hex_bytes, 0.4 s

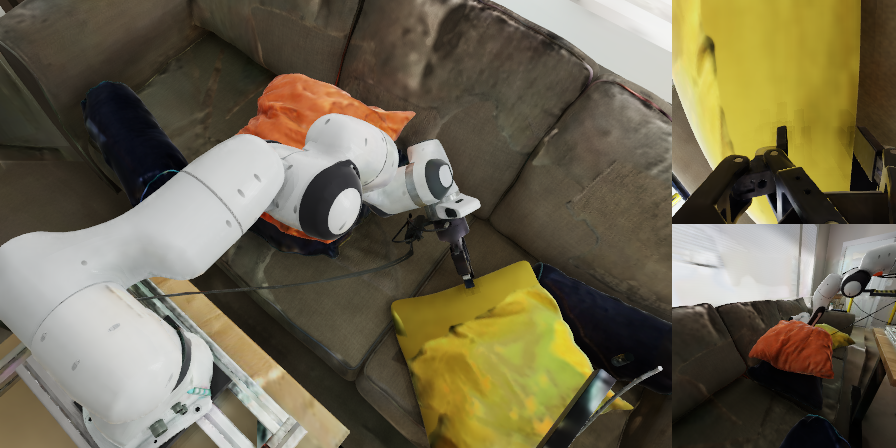R 322 1061 382, 36 56 -75, 26 71 65, 53. Camera 1316, 0 89 45, 100 0 0

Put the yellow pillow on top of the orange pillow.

85676188F896818808679
